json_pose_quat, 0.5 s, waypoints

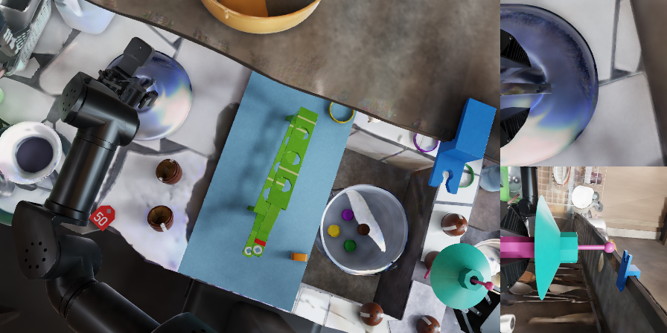R 290 -146 608, 36 88 30, 92 -40 6, 22. L 492 535 260, 39 -12 -91, -29 -96 0, 46. Camera 217 299 1380, 16 -7 -98, 33 -94 12
{"right": {"position": [0.290, -0.146, 0.608], "rotation": [0.429, -0.481, -0.344, -0.683], "gripper": 0.022}, "left": {"position": [0.492, 0.535, 0.260], "rotation": [0.030, 0.967, -0.146, 0.206], "gripper": 0.046}}

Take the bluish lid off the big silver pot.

{"right": {"position": [0.290, -0.146, 0.609], "gripper": 0.000}, "left": {"position": [0.491, 0.535, 0.288], "rotation": [0.030, 0.967, -0.147, 0.208], "gripper": 0.047}}
